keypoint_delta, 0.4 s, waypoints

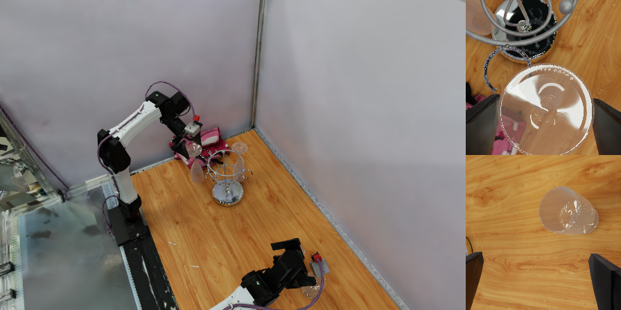R 192 939 370, 60 49 63, 37 52 -77, 87. L -155 896 787, 66 64 -40, -54 3 -84, 70. Camera 1174, 0 76 65, 100 0 0

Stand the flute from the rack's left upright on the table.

R451430452537402483502465551 L495454342575464563499482507
